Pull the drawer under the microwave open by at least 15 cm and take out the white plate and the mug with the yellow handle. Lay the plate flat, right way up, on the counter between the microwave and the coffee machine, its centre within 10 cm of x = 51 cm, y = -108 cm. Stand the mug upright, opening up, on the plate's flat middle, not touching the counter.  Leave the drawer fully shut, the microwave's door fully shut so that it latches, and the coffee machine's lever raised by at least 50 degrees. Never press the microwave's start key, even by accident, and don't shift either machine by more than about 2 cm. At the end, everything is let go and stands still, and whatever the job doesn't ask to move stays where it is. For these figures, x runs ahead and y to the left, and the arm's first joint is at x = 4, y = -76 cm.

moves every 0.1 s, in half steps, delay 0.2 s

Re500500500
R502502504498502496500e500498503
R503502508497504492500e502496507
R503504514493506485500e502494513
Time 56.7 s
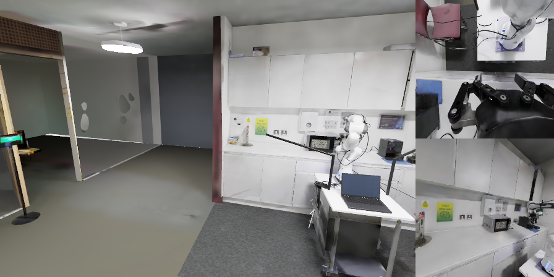C513 R953660887502595469405511528088e890596807

R506506522491508478500e502492518
R508510530488508469500e502490524
R508510538488510464500e502488530
R508512544489510456500e502486532
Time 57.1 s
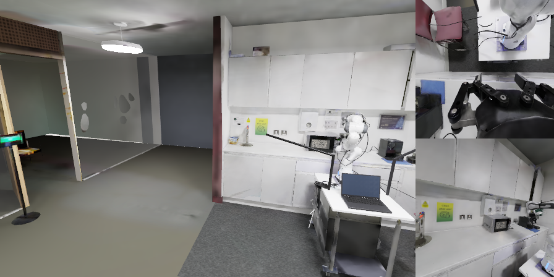C513 R953661889507594466407519531088e890595809

R507512551490510452500e502486535
R506512558493510449500e502486538
R503514564496508446500e501486542
R498514572500506442500e501486545
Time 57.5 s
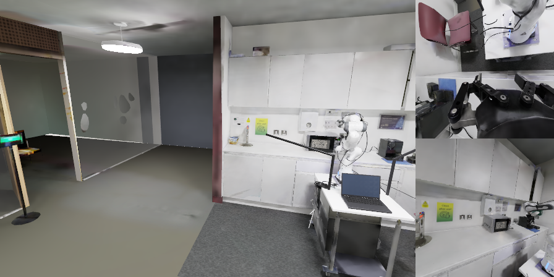C513 R953663896525588461414539534088e890594813

R492516578503504439500e501486548
R482518585507502438500e501486551
R473520593513498437500e500486552
R464524599520494439500e499488554
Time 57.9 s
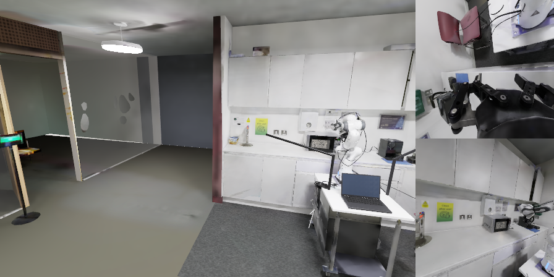C513 R952665907548578460430561536088e890592820

R452528603525488441500e497490552
R441532606531484444500e497492552
R426536607535480448500e494492552
R412542607540476455500e494494552
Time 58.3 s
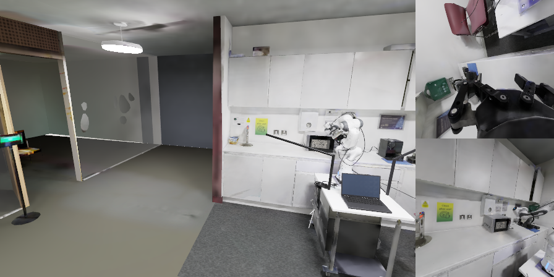C513 R944669921571564471448575541088e889590827

R395548605543470461500e494496552
R382554601547466468500e493496551
R368560593549464475500e493498551
R356566582549460483500e493500548
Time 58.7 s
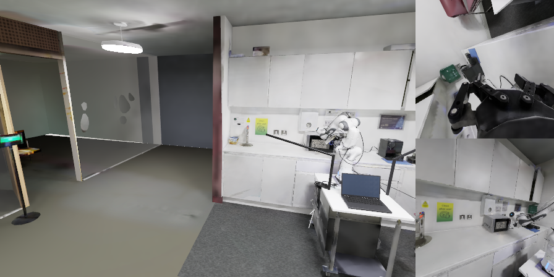C513 R929676937586551494458576550088e888589834

R345570571549458492500e491500547
R336574557547458500500e493502545
R330576543545458507500e493502543
R325576527543456516500e494502541
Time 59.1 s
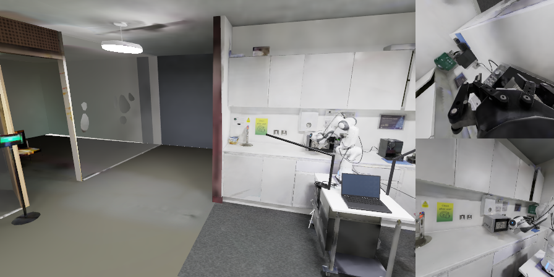C513 R906686948587543525451565558088e887589840

R322578513540456522500e494502538
R323576498536458526500e494504536
R327574482532460530500e492504534
R332570470526462533500e495504531
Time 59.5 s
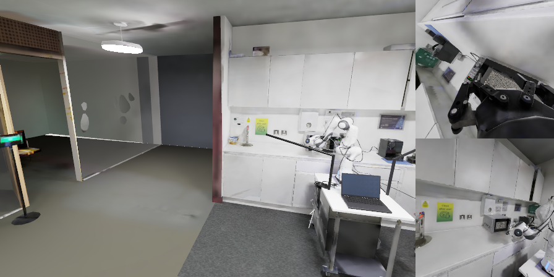C513 R879697950574542552433548557088e885590845

R341566462521464536500e497504530
R349560453518466536500e498504528
R361554446512470536500e498504526
R374550441511472535500e498504523
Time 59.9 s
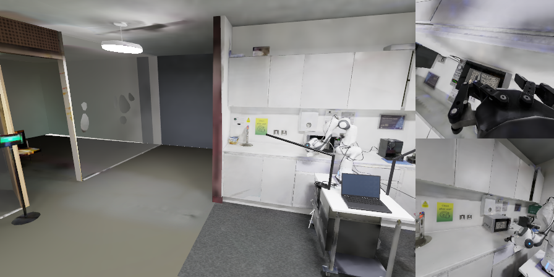C513 R854706945555546570416528547088e884590849

R387544442508476532500e496504521
R402538443505478530500e498504520
R418532450502482527500e498502517
R437526459501486523500e500502514
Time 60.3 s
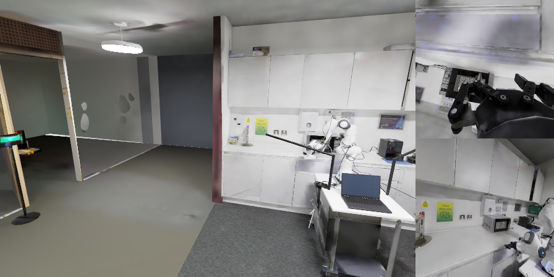C513 R835713935537550579407511536088e884591851

R452520469500490517500e502502513
R471514484499492513500e502502513
R484510493500496508500e502500510
R493508499
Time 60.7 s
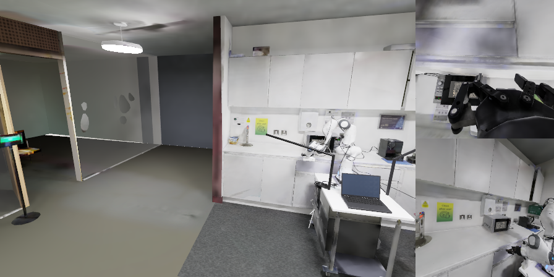C513 R827715929527552581405502531088e884591852

R497506503
R497504503
R499502504
R499502504
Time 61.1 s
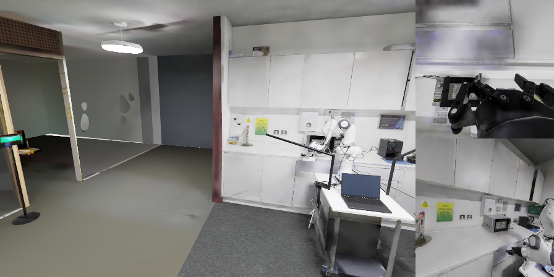C513 R826716929526553581405500531088e884591853

hold
hold
hold
hold
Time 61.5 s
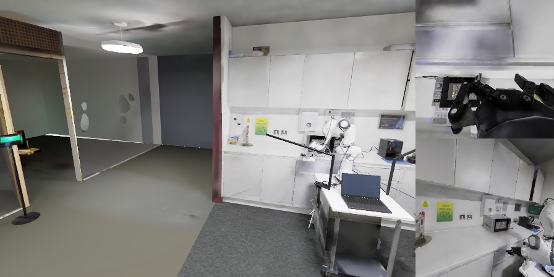C513 R826716929525553581405500530088e884591854

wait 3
R505516518501500499500
R511534538504500498500
R520552555506500497500
R521572562503504497500
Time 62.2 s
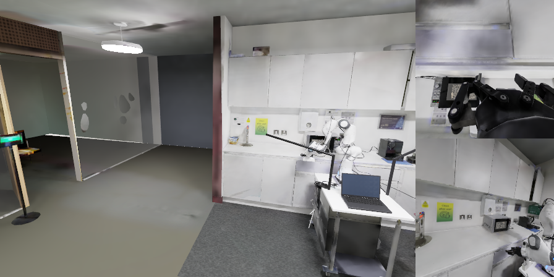C513 R826716931524550583404499528088e884592859

R519578565503504497500
R512578566503506497500
R507568562503506497500
R504556559504506498500
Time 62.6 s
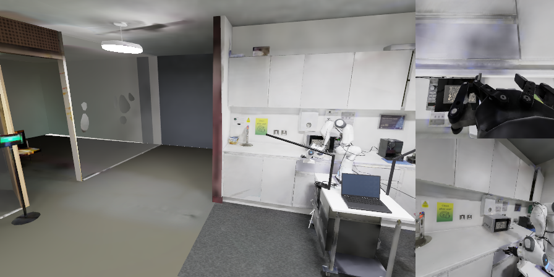C513 R830725941524547585404499527088e886598876

R504542554
R504530551
R504522551e513538553
R506516549e515536548
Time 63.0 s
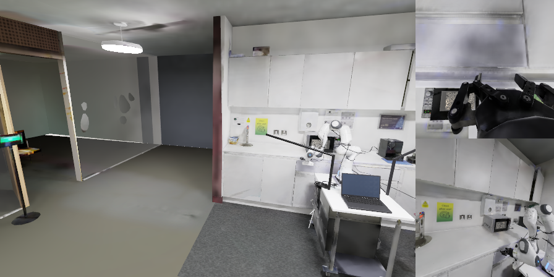C513 R832734948525547585404500528088e886605888

R507516551
R511520549
R511520541499504499500
R508522530
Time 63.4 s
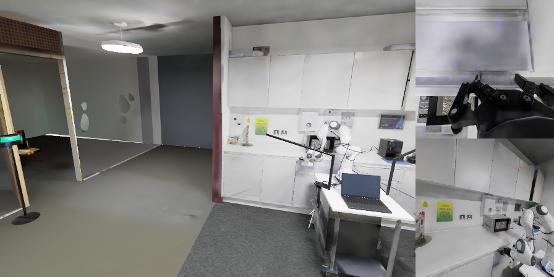C513 R833737954524546585404499528088e887609893

R503522520496502499500
R503528514492504500500e522532538
R504534510489504500500e525534540
R504542507487504502500
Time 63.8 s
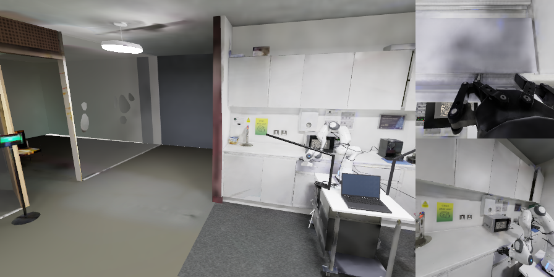C513 R834738957524545586404499528088e888611896

R501538501487504502500
R501538501489504500500
R501538501489504500500
R501538501489504500500
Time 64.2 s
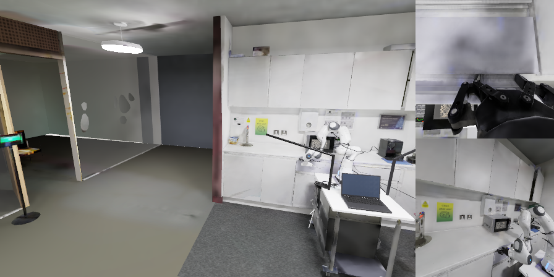C513 R834739958525546586404499528088e888612897

R501538501487502502500
R501538501487502502500
R500538500487502502500
R501538501487502502500
R498546490484502502500
R495556479480502503500
R492558465476502505500
R487560449472502506500
R483560434468502508500
R478562421465502508500e532530536
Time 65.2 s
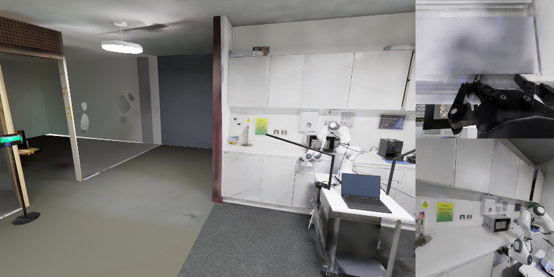C513 R834739958525546585404499528088e889612897

R475562407462502508500e531530535
R472564402461502510500
R472564396461504510500
R473562395459504508500
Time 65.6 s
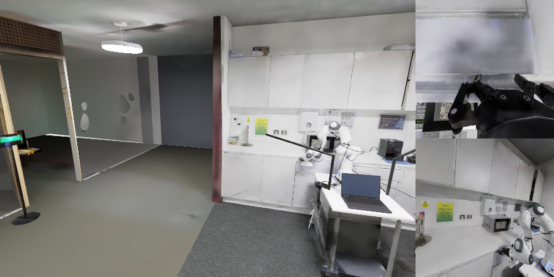C513 R832739953523550583404499528088e891612897

R471562382458504510500
R468560371456502511500
R464560361455502510500
R462558354454502511500e516528529
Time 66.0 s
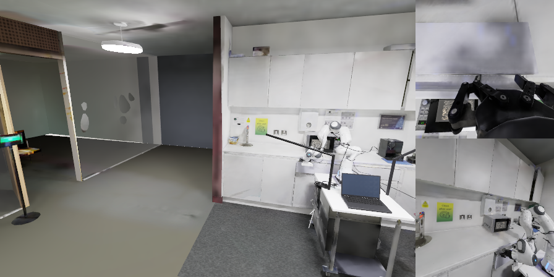C513 R829740944523556579404499529088e891611897

R461558350454502511500e514530532
R462556348455500512500
R467554361456500511500
R470554372459500511500
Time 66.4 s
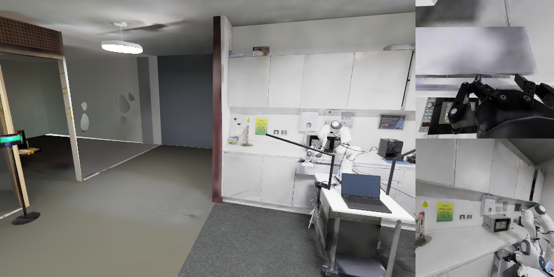C513 R825740930522564574404499529088e891610896

R474552390463500509500
R479552403468502508500
R482552411470502505500
R484550413473502505500
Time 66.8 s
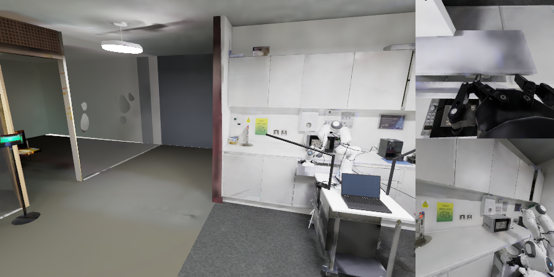C513 R821740920520568570404499529088e890610896

R484550413473502505500
R482550411473502505500
R485550420475502503500
R488550428475502503500
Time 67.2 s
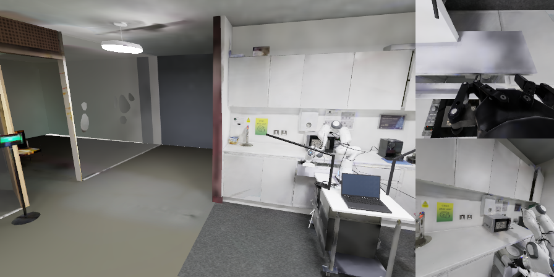C513 R820740916520569570404499529088e889610895

R490550430475502503500
R490550430475502503500
R490550430475502503500
R490550430475502503500
R490550430475502503500
R490550430475502503500
R491522445473502505500
R495494462470502505500
R497466477469502506500
R503438494470502505500
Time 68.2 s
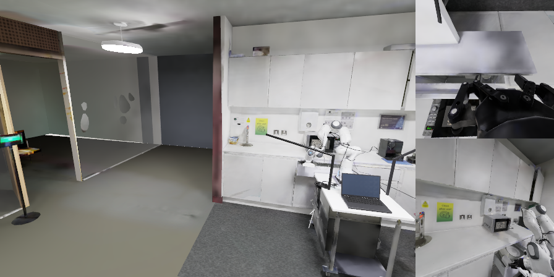C513 R820740916520570568404499529088e891610895

R530432512475502503500
R556436523476502502500
R601448521468500505500
R635456518461500507500
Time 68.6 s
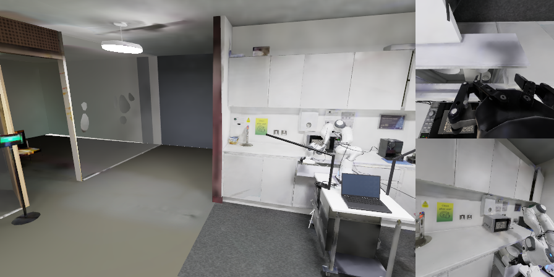C513 R821732917517579559404498529088e905608894

R656460516454500511500
R666460514448500514500
R644460508451500517500e752590400
R622460502457498520500e712596393
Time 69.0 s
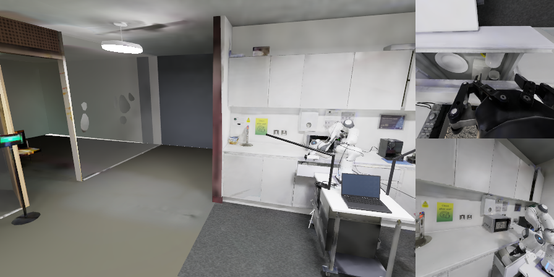C513 R842728921516588545405502530088e933611886

R586464496468498516500
R562468493475496512500
R534474491483496506500
R520480491490498502500
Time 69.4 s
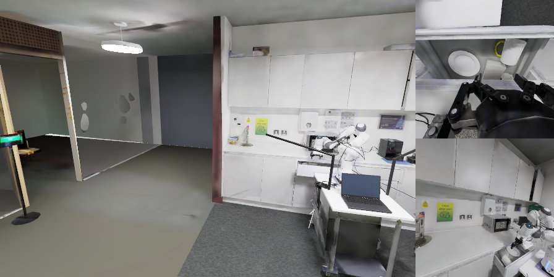C513 R858725923509595529405499531088e959620875

R513484493494498497500
R513486495497500494500
R516486498497500494500
R516486498497500494500
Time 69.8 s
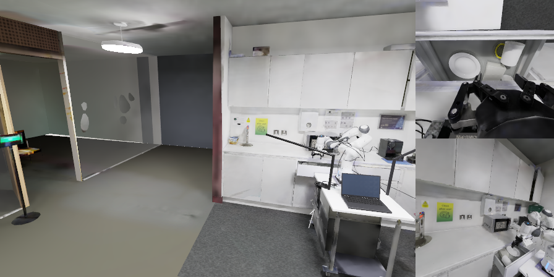C513 R858724922505596526404497529088e964625871

R514488502
R513490504
R509494505
R504498504
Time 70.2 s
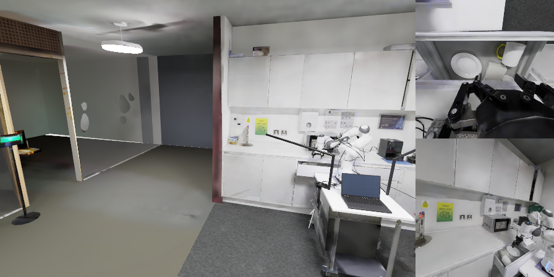C513 R860722921507597525404499529088e964624871

R502500504
hold
hold
hold
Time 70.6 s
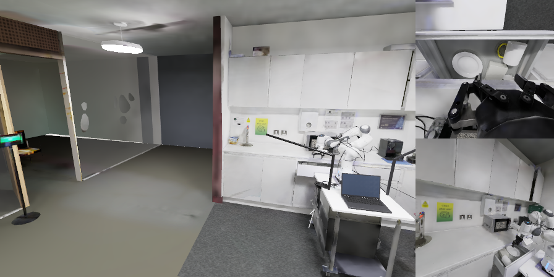C513 R860722922507597525404500530088e965624870

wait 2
R504504498496488496460
R508508497493476490460
R517512494485456483460
R522516494480444481470
R527520492475432477481
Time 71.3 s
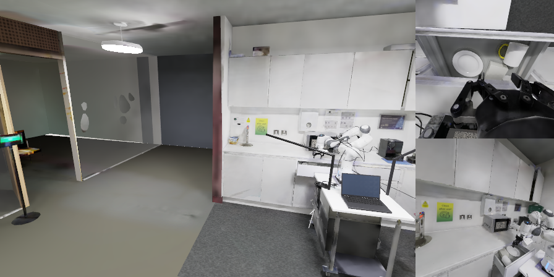C513 R862722922509597523402504520063e965624870

R528522491474426475491
R527522489472422474500
R524522489470422474500
R524522489470420474500
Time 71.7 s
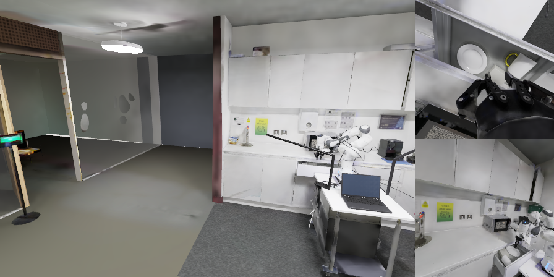C513 R867725921515598516403518483044e964625871

R522522491470420474500
R525522491472420474500
R525522491472420474500
R525522491472422474500
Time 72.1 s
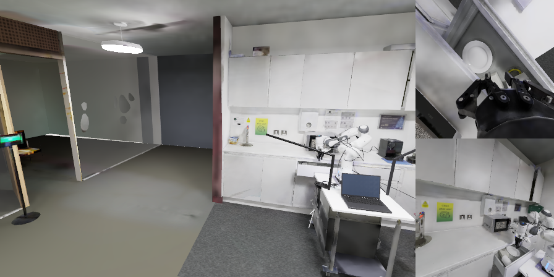C513 R872727919524597510422525443044e963625874

R525522494472426474500
R523520497477434475500
R521518501482440478500
R523524502487450482500
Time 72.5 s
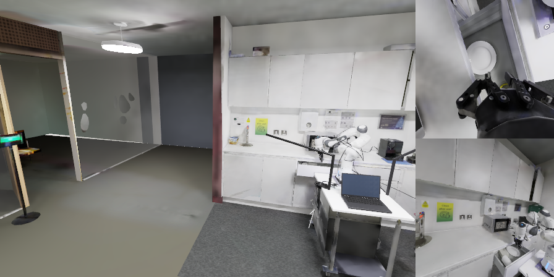C513 R876729917533594507452523415044e962626877

R524530504491458486500
R535558500496472493500
R545584493499482499500
R549600489499490507500
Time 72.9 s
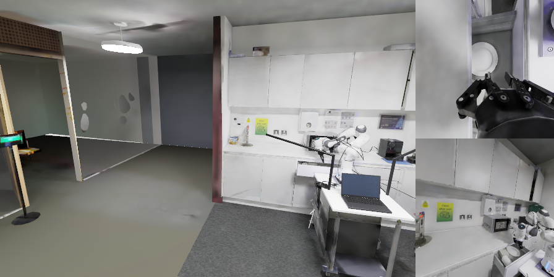C513 R880732916538592506473518405044e961627879

R548604485498496514500
R538586486498498514500
R527568487499500516500
R508544491502498513500
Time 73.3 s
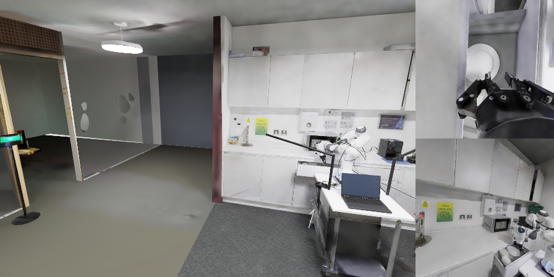C513 R889746915537593504475514404044e964629877

R494526494503496511500
R486514495504496510500
R482510496504496510500
R483510498504496507500
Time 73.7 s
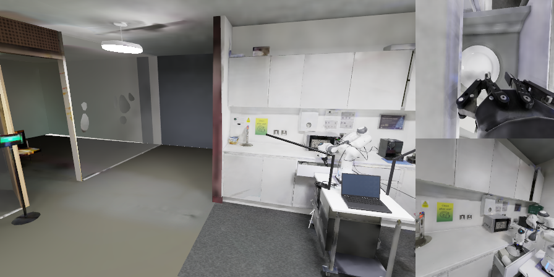C513 R892750914535594502474512404044e967630874

R483510498504496507500
R487510496504498507500
R490508496
R496504496
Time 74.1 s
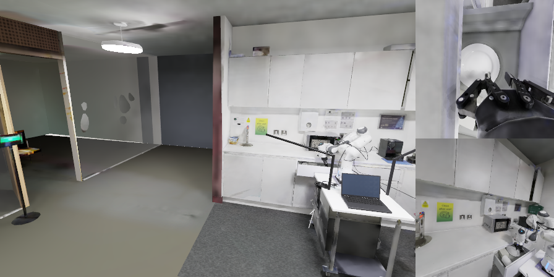C513 R890751914533594504476513404044e967631874

hold
hold
hold
hold
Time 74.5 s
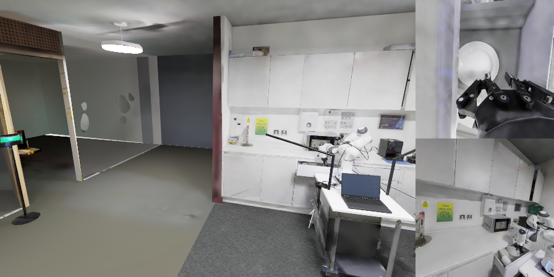C513 R890751913531595505475513404044e968631873

hold
hold
R514522500496502507500
R528544496492504517500
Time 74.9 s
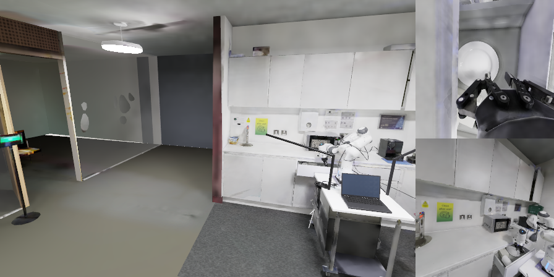C513 R890751913531595505474513404044e968632872

R534560493492504526500
R537562493494502533500
R525556494498498534500
R515548493501496534500
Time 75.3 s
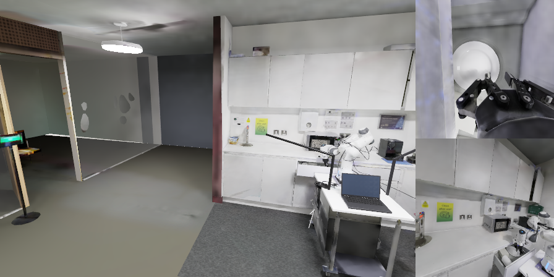C513 R894758913523597503470509405044e972635867

R506544494506496531500
R500540497509494525500e524528443
R500528506515494517494e512516467
R500500500500500500500
